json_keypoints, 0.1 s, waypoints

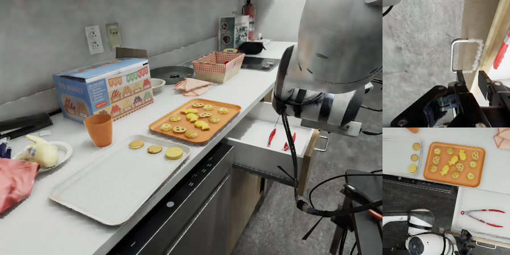R 264 -367 183, -6 -57 -82, 99 -15 4, 24. Camera 373 460 577, 36 -81 -46, -92 -38 -5
{"arm": {"points": [271.2, -298.9, 280.9, 242.4, -364.0, 181.8, 285.8, -370.7, 183.3]}}

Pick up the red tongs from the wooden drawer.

{"arm": {"points": [344.7, -292.7, 307.4, 316.6, -344.0, 200.3, 360.0, -352.1, 201.9]}}
